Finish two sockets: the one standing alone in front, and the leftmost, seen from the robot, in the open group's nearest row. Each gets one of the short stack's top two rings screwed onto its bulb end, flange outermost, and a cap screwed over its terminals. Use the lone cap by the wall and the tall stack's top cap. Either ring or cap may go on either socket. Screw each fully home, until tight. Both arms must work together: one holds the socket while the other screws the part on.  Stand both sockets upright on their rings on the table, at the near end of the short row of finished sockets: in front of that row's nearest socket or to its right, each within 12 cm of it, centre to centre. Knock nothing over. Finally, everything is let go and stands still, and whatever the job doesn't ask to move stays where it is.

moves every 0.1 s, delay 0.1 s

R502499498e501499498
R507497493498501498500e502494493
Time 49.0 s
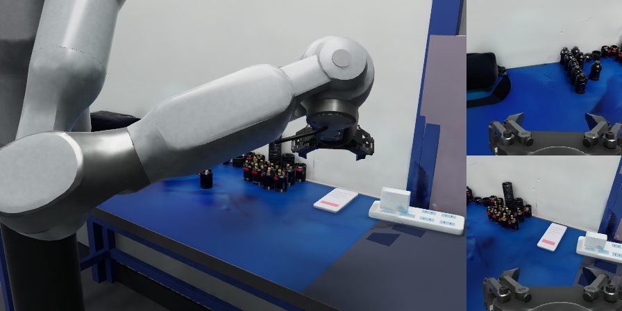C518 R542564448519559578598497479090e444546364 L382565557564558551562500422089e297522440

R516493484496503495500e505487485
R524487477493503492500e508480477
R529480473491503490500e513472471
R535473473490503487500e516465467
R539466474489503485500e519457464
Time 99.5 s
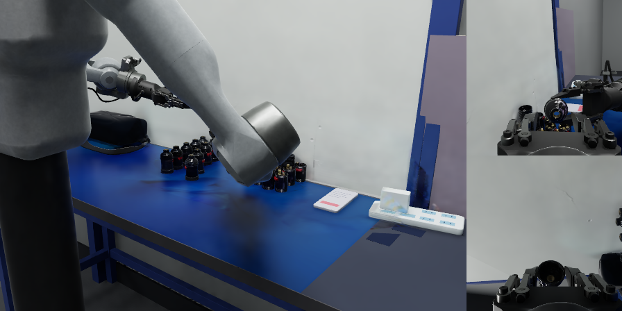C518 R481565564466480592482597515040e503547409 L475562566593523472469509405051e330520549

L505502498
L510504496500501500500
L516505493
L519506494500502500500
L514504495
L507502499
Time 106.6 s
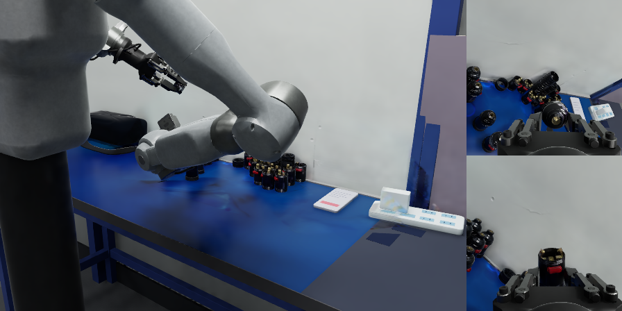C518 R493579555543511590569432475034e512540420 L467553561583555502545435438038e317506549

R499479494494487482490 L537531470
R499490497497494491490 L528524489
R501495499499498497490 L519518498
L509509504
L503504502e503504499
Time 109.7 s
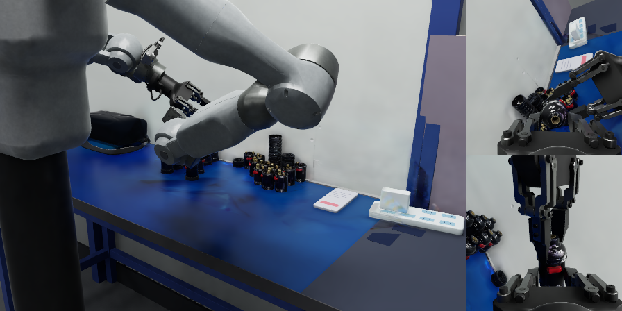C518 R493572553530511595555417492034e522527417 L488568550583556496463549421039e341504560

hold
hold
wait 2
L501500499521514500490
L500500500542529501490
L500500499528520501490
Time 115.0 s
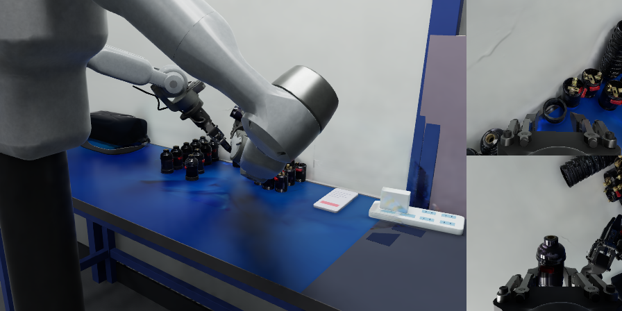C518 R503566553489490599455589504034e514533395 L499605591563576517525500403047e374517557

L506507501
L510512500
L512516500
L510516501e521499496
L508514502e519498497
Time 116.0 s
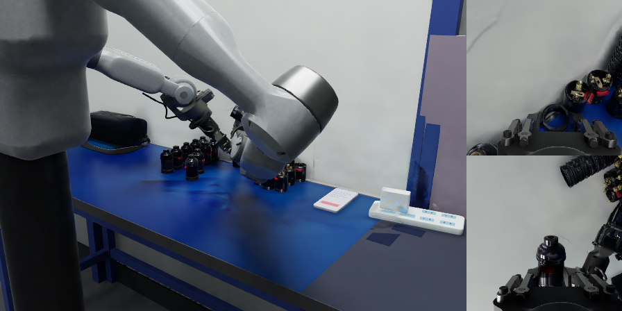C518 R503566553489490599455589504034e514533395 L506613593563576517526500403041e384517554

L501500498500500500493
L501500498500500500493
L501501497500500500493
L501501498
L501500498
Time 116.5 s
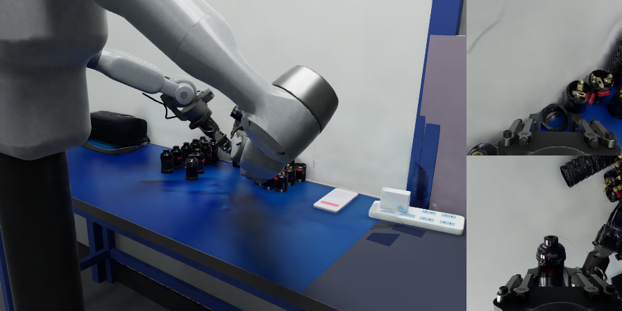C518 R503566553489490599455589504034e514533395 L506613593562576517526500403039e385517554

hold
hold
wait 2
L499495499
L498491499
L490475499500500500488
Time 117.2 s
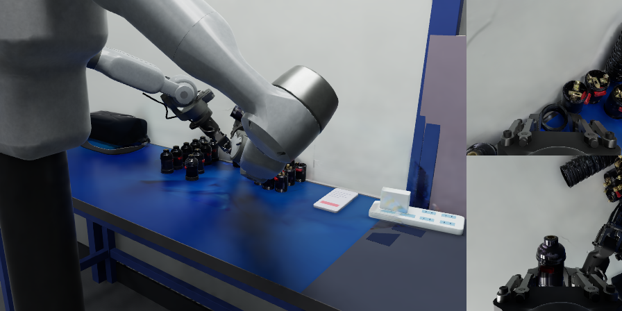C518 R503566553489490599455589504034e513533395 L506612592562576517526500403039e383517555

Re490509495 L482461499
Re488511494 L476449495499499498490
L472447488498498497490
R495501502 L474454485491488493490e452488507
R493500505 L480460483484478489490e456498500
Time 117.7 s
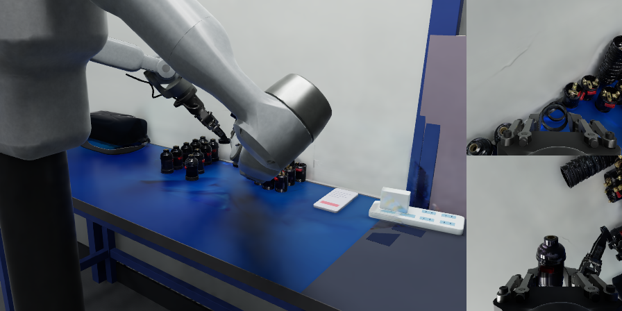C518 R503566553490490599455589504034e511536394 L493593590563576518533495406039e365511560

R487499511e483519503 L483466482479471487490
R482499515e478524506 L483469483476467485490
R481497517 L483471483476467484490
R481498517 L483471484477467484490
R480498518 L483471484477466485490
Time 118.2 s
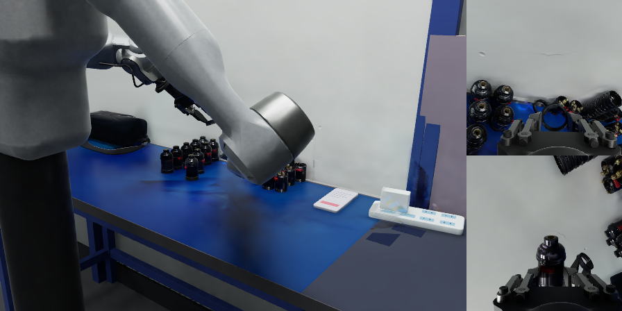C518 R496567559490491599455589504034e505542397 L483578584568569526570451447039e345517556

R479499518e479520512 L483470483476466485490
R480500517e477521511 L483470483476467484490e483526478
R484499517 L482471484477467485490e488529476
R489500513 L486476483479470486490
R492500509 L492476483481473486490
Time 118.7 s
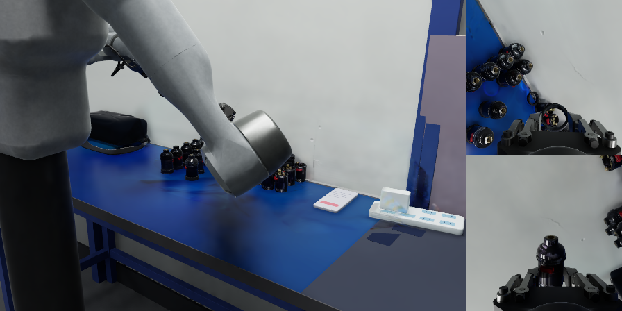C518 R487566568489490599455589504034e499549403 L473565577564566540564426521039e337528546

R497501504 L503490484487483491490
Re488508498 L514500484494492496490e521526485
R502502500e487508497 L514506489498497499490e521524485
R503502499 L511507493
R503502498 L504504500
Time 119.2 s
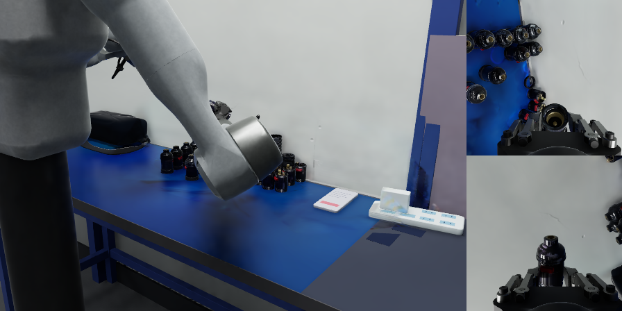C518 R485566570489490599455589504034e496551405 L477562569562566543548425545039e342539539

R503502498 L501502501e503504496
R502501499 L500501502e501503497
hold
hold
hold
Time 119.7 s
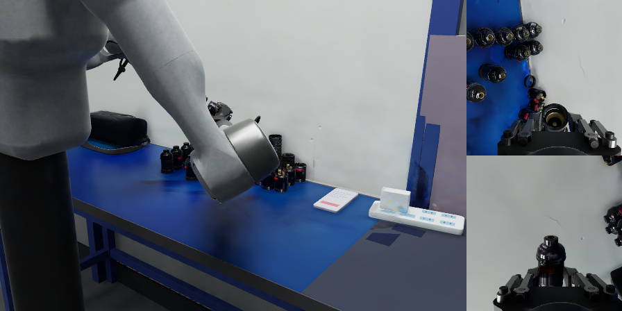C518 R485566569490490599455589504034e495552404 L477562569562566543548425545039e344540538

hold
hold
L502501501
L504503502499501499490
L506504502
L506505502e508513488
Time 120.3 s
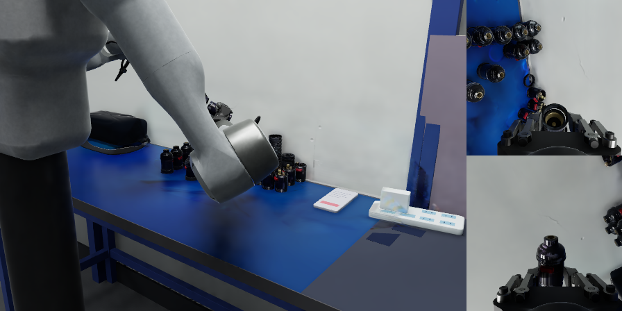C518 R486566569490490599455589504034e495552404 L478563570563566542548425545039e345541538

L507505500e511515486
L506506499
L504504500
L503503500
L502502501e504507492
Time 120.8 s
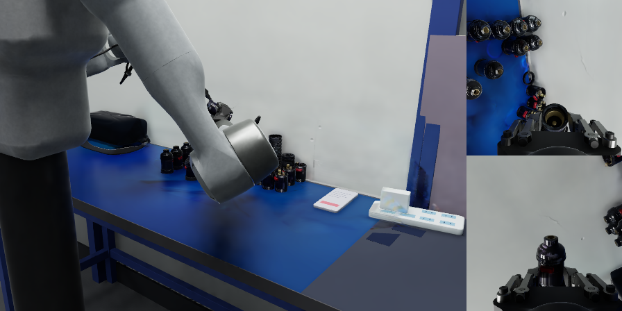C518 R486566569490491599455589504034e495552404 L481565570563566542548425545039e348545534

Le503507492
hold
R498499500
R498499500
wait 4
L500501500501501500490
L501501500503502499490
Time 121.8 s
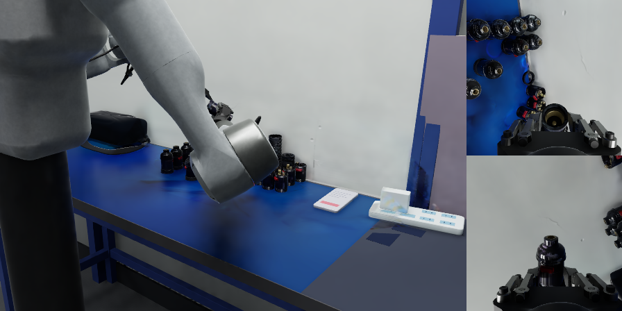C518 R486567569490491599455589504034e495552404 L482565570563565542548425545039e348546532

L502501501513507497490
R498499500 L502500501523511496490e475503487
R496500500 L500501499529515495490e467501486
R495499500 L499501499532517494490
R495500500 L498502499533517495490
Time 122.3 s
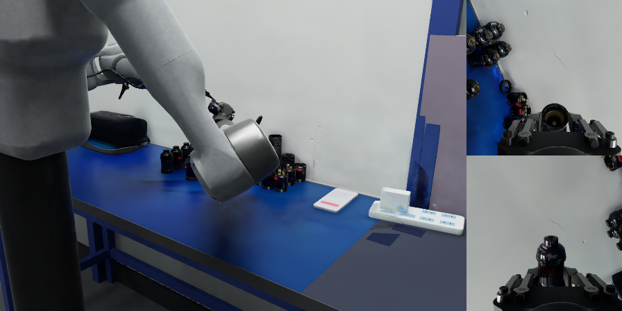C518 R487566569491490599455589504034e495552404 L483564570576543549546411506039e339546529

R495501500 L499503499532516495490
R496502500 L499504499532517495490
R496502500 L499504499532517495490
R496502500 L500504499532517495490e497498501
R497502500 L500504500532516495490e505501501
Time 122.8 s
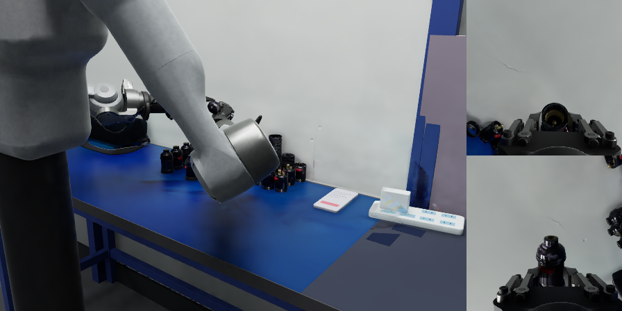C518 R487566569490490599455589505034e495552404 L483563570593505537527423442039e328541530

R498502500 L500504500524512496490
L501503501517509497490
L502501501508504499490
L502501501
hold
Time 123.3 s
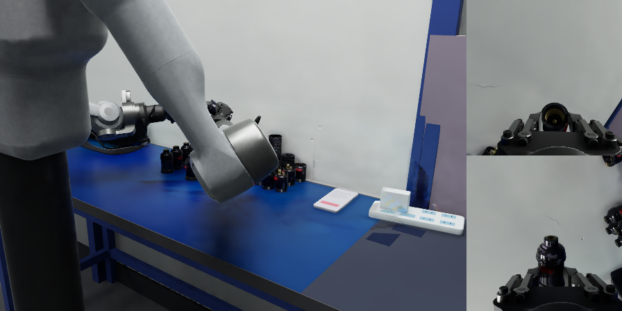C518 R486566569490491599455589504034e495552404 L483564569598490519510445417039e330541531

hold
hold
L501500500499502504490
L501500500499505507490
L501499500498510514490
R500498500 L501500500497513520490
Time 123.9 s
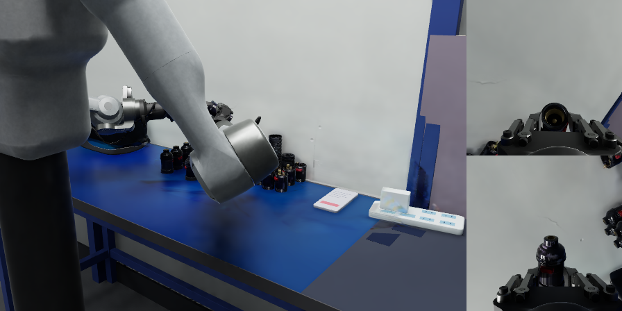C518 R486567569490491599455589503034e495552404 L484564569599498514510445417039e330538534

R499496500 L501498499498515522490
R500496500 L501498499498514521490
R500496500 L501498500498514521490
R500496500 L501499500498515522490
R501497501 L502499500498511516490
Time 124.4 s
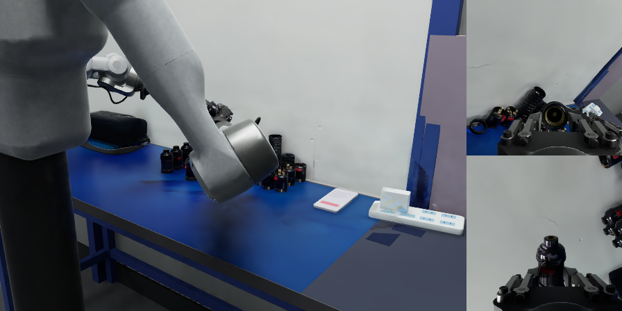C518 R486567569490491599455589503034e495552404 L483565569592536487511444418039e332525547

R501497501 L502499500499507510490
L502501500501500501490e501487508
L502501500502495493490e489492500
R498501499 L499503498502496495490
R498501499 L499502499
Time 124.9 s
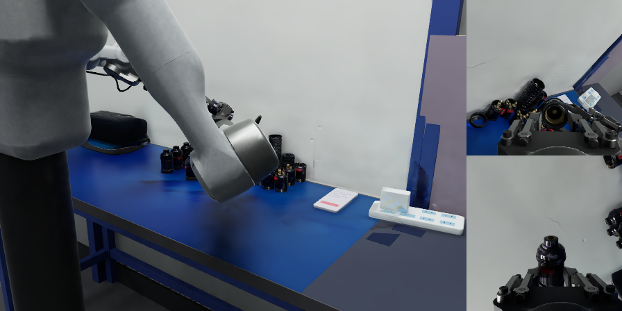C518 R486566569490491599455589504034e495552404 L484564569589542483510445417039e336519552

hold
hold
hold
L500500500522512495490
L500500500544523489490
L500501500530515493490
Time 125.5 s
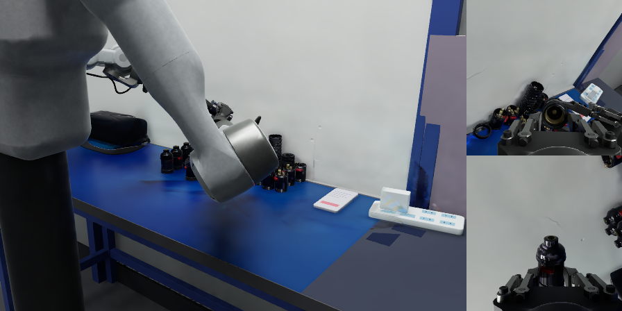C518 R486567569490491599455589504034e495552404 L484564569590540482497464407039e336518553

L500501501508504499490
hold
hold
hold
hold
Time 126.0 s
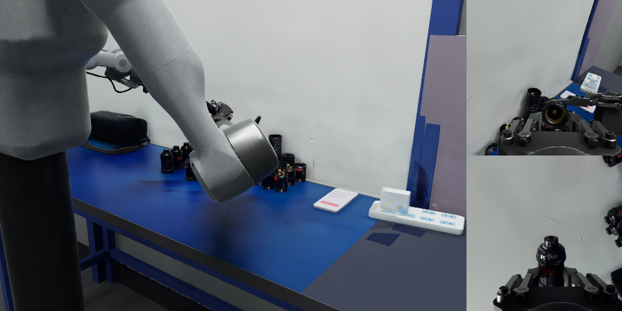C518 R486566569490490599455589504034e495552404 L484564569590539480488480403039e336516554

L501501500522511495490
L501501500544522489490
L500501501529515493490
L499500501507504499490
Le500504498
Le500505498
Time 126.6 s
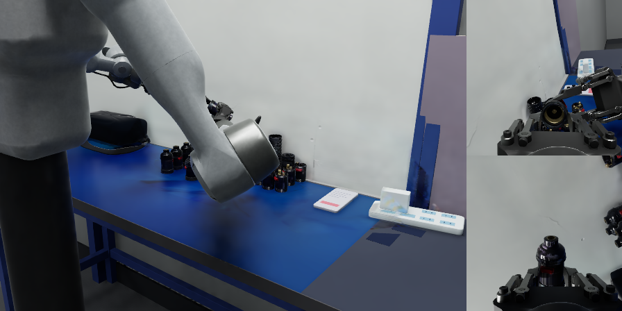C518 R486566569490491599455589504034e495552404 L484564568590538477468519407039e337514555

hold
hold
hold
L501500501523511494490
L501501500545523489490
L500501501529515493490
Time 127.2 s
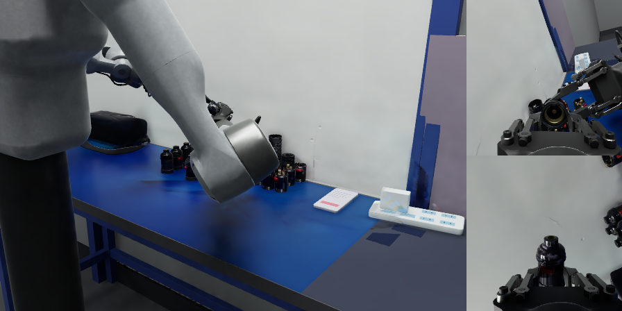C518 R486567569490491599455589504034e495552404 L484564568589538475460542419039e337514555

L501500501507503498490e501503499
Le500505498
hold
hold
hold
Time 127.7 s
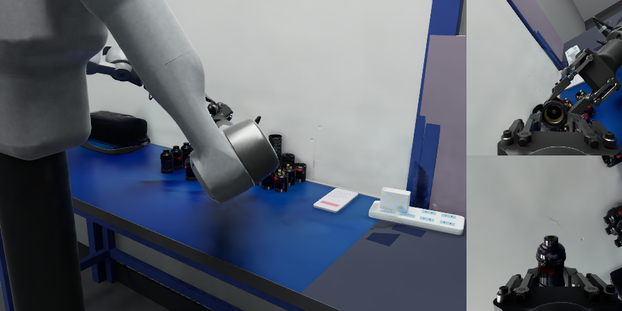C518 R486567569490491599455589504034e495552404 L484564568589538474456556430039e337514555

L500500501522511495490
L500501501544523490490
L500501500529515493490
R502501500 L501500498507504498490e501504499
hold
hold
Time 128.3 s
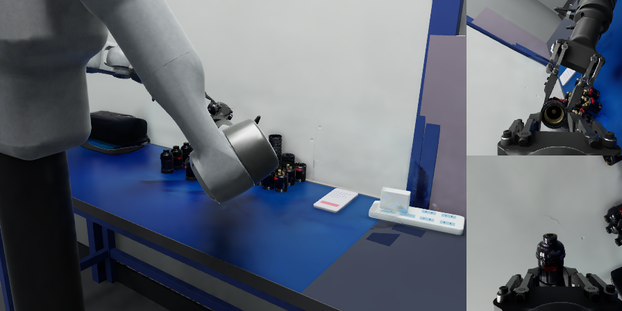C518 R485566569490490599455589504034e495552404 L484564568588539472453581465039e338513556

hold
hold
L500500499501501500514
L500500500503502500513
L500500500503502499510
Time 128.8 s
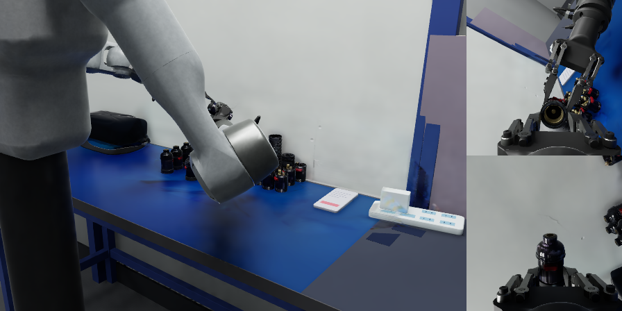C518 R485566569489490599455589504034e495552404 L483565568587540472452581467045e338514555

R502501500 L500499501503501499500
R502501500 L496497502
R502501500 L492495502
R501504499500499493490 L478490507494497501500
R500507497499499486490e503498497 L468485510488495503500
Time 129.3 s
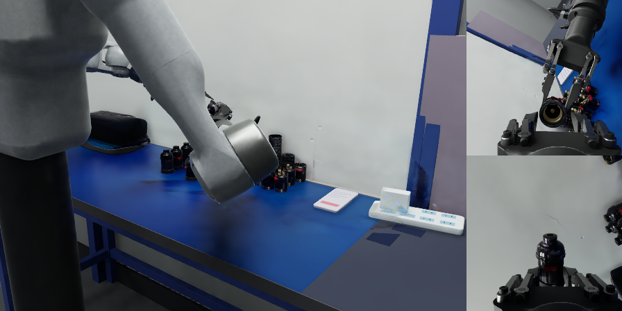C518 R485566569489490599456590504034e496551404 L481564568587540471452582468050e335513555

R501514493497498472490e510492494 L454483511479489505500
R500518490497498462490 L448483509471485506500
R500520488496497457490 L441489503466483506500e452486478
R498520488496496455490 L441492500465482505500e452486474
R498518488496496455490 L443495498466482505500
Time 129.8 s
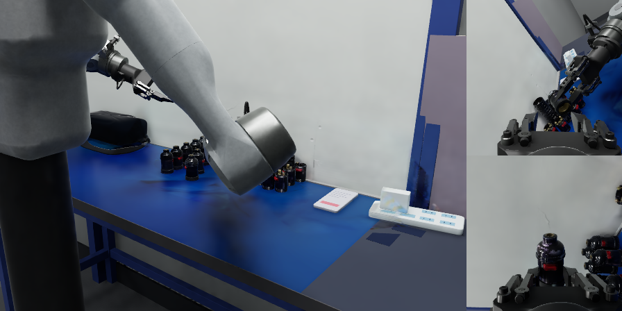C518 R484575565484506599515599497034e502547402 L457557573590535474459550424050e317505549

R498519488496497457490 L447494498468483505500
R496519488497497457490 L460496497477488504500
R496519488497496457490 L473498498485492503500
R496519488496496457490 L488497498492496501500
R497518489496497457490 L495499499
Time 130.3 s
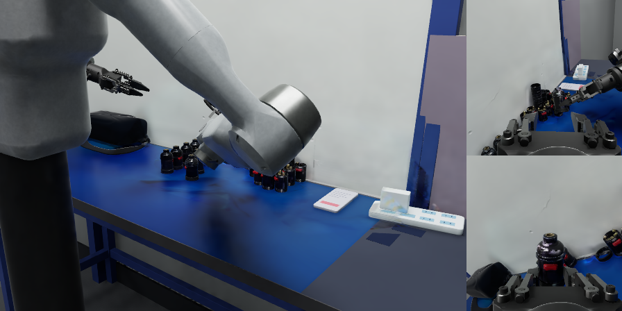C518 R484586559492525596582556493034e509540401 L437555573593532481477510403050e301496540

R495520491497497461490
R493523492497496465490
R493532498497498478490
R493540504499499489490
R495541506499500496490
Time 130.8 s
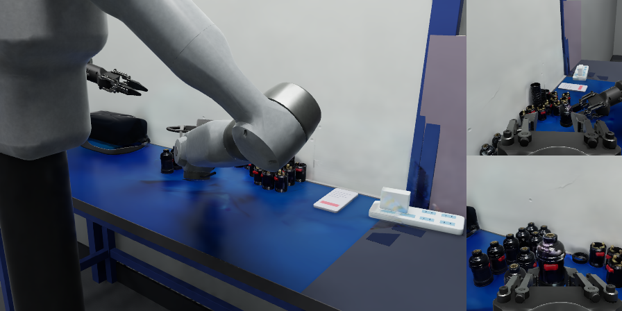C518 R483598556504532595600501495034e510540405 L436555573593532481477509403050e300495539

R495539505
R496527504
R497519501
R499510500
R499507500
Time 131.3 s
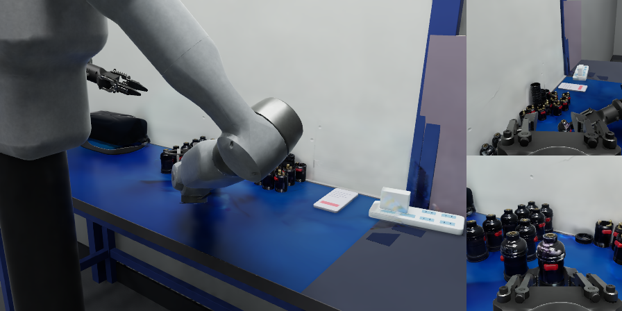C518 R482612558505532594600499495034e505545409 L436555573593532481477509403050e300495539

R499504500
R499503499
R499503499
R499503499
R499503499
R499502499
R499502499
R499502499
R499502499
R499502499
R499502499
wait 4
R500501499500500500518
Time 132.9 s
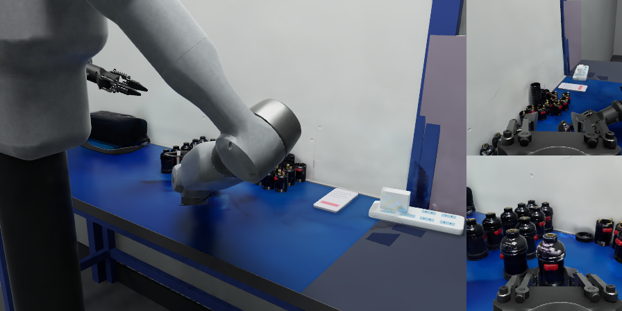C518 R482612558505532595600499495034e505546410 L436555573593532481477509403050e300495539

R500501499500500500518
R500499500500500500515
R503495503501500500505
R503493499
R503492495
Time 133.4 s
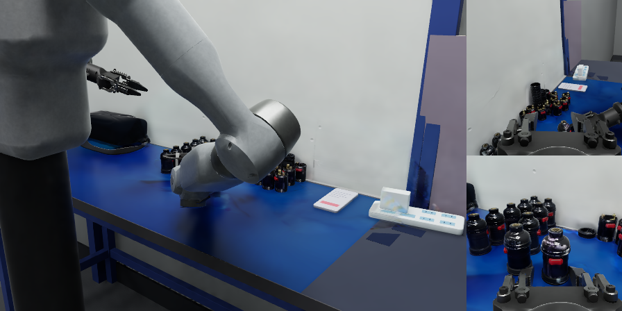C518 R480614557504533594600499496051e505545409 L436555573593532481477509403050e300495539

R502488485
R501485478
R501477469497500500500
R501470465495500500500
R502469472496500500500
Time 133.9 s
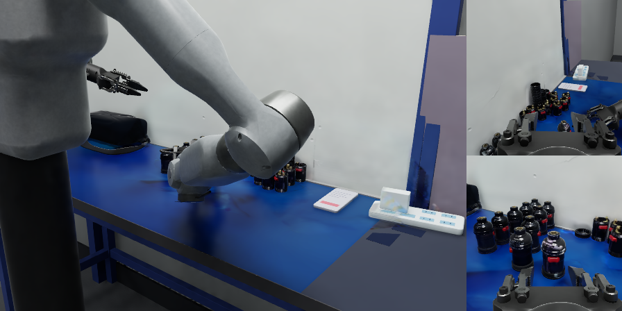C518 R480607547504536593600500496051e509540402 L436555573593532481477509403050e300495539

R502477479496500500500
R502486490
R502492497
R502497500
R501497501
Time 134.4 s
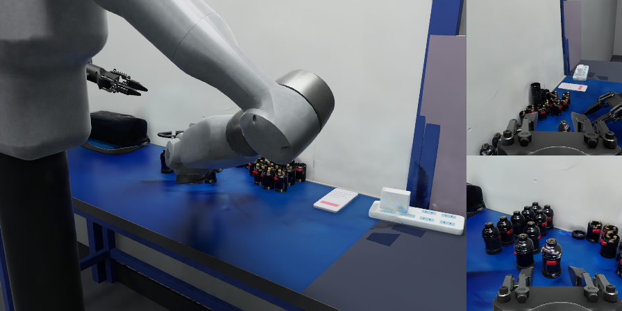C518 R480600540504540591600500496051e513533395 L436555573593532481477509403050e300495539

R501497501
R501497501
R501498501
hold
hold
hold
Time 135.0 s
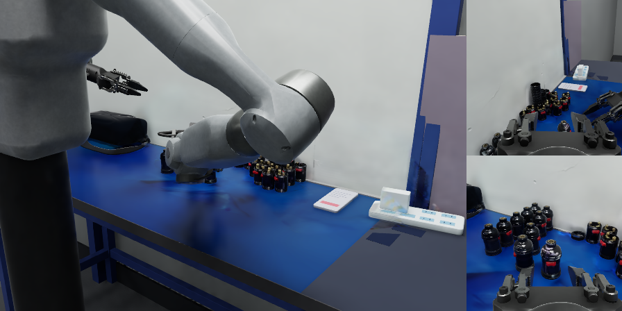C518 R480600540504540591600500496051e513533395 L436555573593532481477509403050e300495539

hold
hold
hold
hold
hold
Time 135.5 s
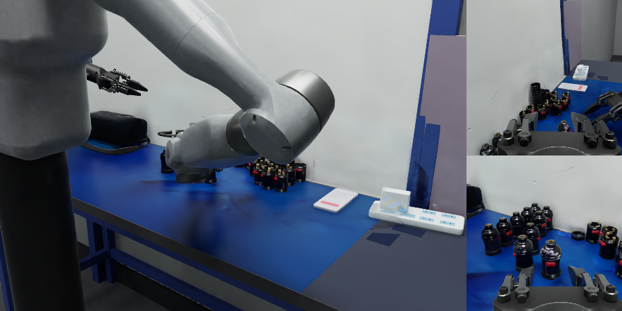C518 R480600540504540591600500496051e513533395 L436555573593532481477509403050e300495539

hold
hold
hold
hold
